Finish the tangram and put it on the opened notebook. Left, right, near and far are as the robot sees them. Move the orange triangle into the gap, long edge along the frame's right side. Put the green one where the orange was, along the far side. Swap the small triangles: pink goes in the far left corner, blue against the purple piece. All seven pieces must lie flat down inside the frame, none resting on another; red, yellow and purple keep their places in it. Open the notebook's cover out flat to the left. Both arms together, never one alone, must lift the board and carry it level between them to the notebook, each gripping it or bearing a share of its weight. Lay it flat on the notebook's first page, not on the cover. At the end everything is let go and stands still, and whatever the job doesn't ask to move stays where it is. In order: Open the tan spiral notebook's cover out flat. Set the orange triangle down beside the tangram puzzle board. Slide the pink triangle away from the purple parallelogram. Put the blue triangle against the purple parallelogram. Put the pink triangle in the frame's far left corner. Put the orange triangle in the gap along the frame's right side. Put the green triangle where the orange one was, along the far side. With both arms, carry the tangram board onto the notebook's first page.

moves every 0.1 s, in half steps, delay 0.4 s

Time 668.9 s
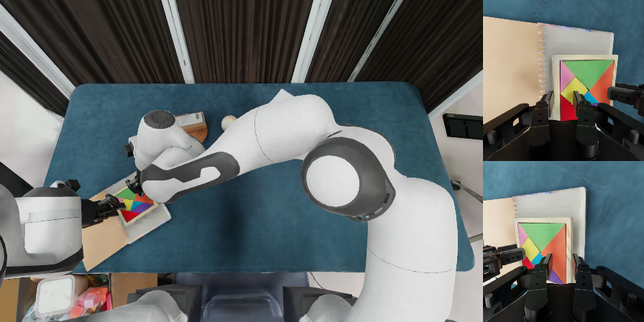C566 R423703311464590476575543550029e544594290 L404705297534590527574457552029e428550243

R475486484495496506500 L525490506500504493500
R475486484495496506500 L525490506500504493500
R478492483495496506500 L528488509500504493500
R482498484495496506500 L531484508499504494500
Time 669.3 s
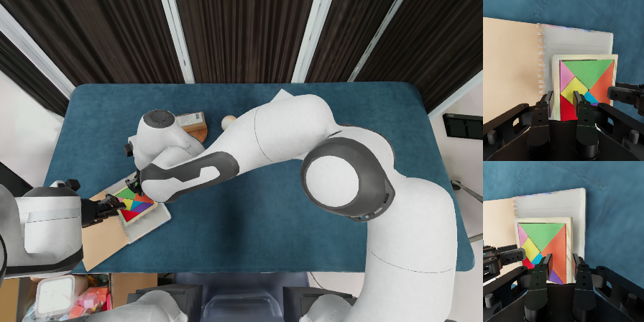C566 R423703312465590476575543550029e544594290 L404705298534590527574457552029e428550243

R482504484495496506500 L531490508499504494500
R481508486495496506500 L531496508500504493500
R480508487498496506500 L531500508500504493500
R477508488498496506500 L530506510499502494500
R475506487498498506500 L527508510
R473504490500498507500 L526510512
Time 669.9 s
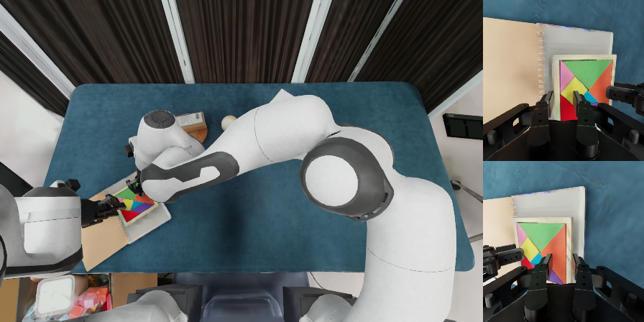C566 R424704311465590475575543550029e544595291 L404705298534590527574457551029e428551243

R473500490500498507500 L525508513
R473498490498498509500 L525506513
R473496490498498509500 L525504513
R474496491498498509500 L525500513
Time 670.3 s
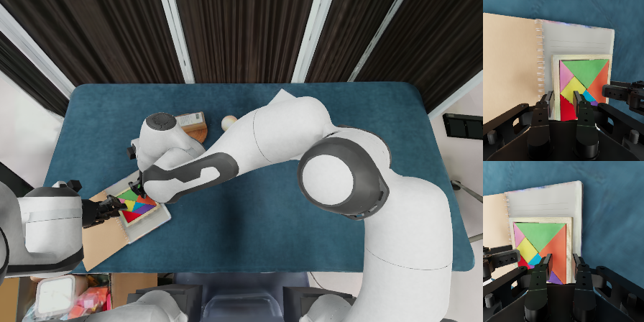C566 R424707311466590474575543550029e543596291 L405706297535590526574456551029e428551244

R474496491498498509500 L525498513
R474496491498498509500 L525498513
R474496491498498509500 L525498513
R474496491498498509500 L525498513
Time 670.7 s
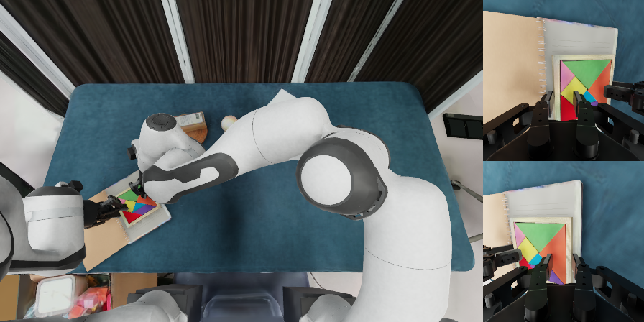C566 R424707311466590474575543550029e543597291 L405707297535590526574457551029e428551246

R474496491498498509500 L525498513
R474496491498498509500 L525498513
R482494494498498509508 L519494514501502496508
R490492497498498509508 L511490516501502496508
R490490497498498509515 L511488516501502496516
R494488501500498507508 L504488508500500497508
R496480499500498507517 L506482505500500497517
R499476502501498506509 L503478500498500499509
R499454502501498506508 L502458497497500500509
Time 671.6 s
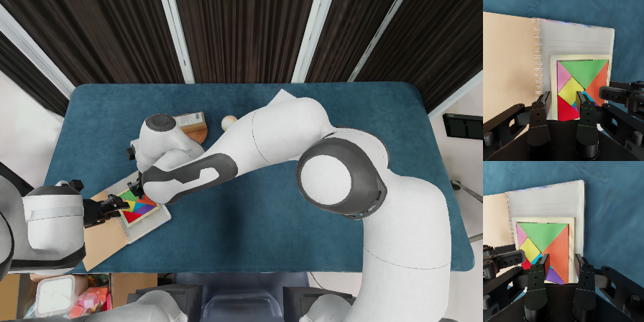C566 R424707310465590474575543550037e543597291 L406707298536589526574455550037e428551246

R502436504 L501438498
R518408513 L489406492
R538386523 L479382482504494501500
R544404521 L483400475507492500500
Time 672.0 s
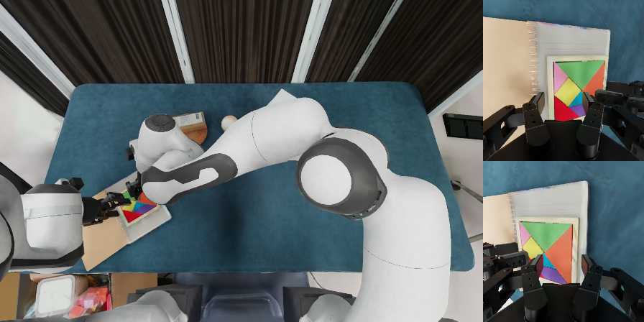C566 R422706310464590474574544550054e543597291 L406706299538589526574454549054e428551245

R544434511 L495428476508492499500
R537464497 L509460477506494499500
R528484486500494497500 L516482479
R525488483497494498500 L513492482
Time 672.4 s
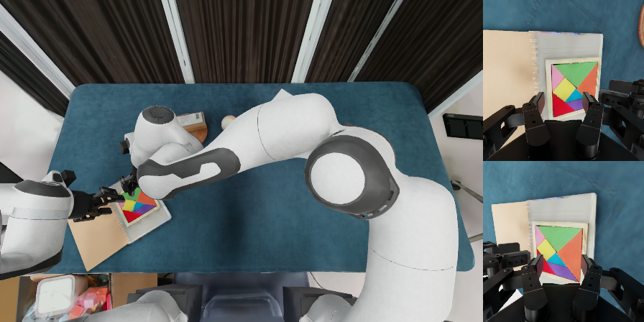C566 R421697312461588474573547549054e545594291 L403697300538590522575456549054e429549236

R524486488 L511492486
R522484494 L507490490
R518484499 L504488495
R511488498 L501490498
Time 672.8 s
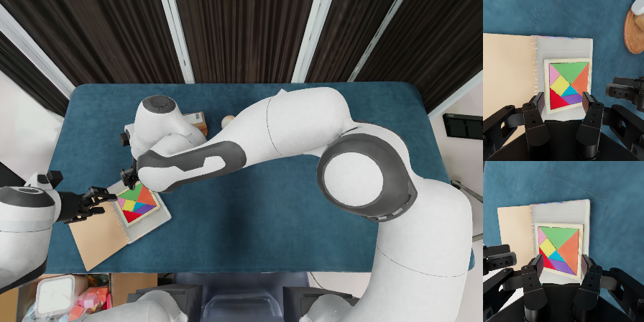C566 R423692314462589475573546550054e548591290 L402691298538589526574454549054e430547226

R504494498 L498494499
L496500499
R496504499 L496504499
R494504501 L497506500
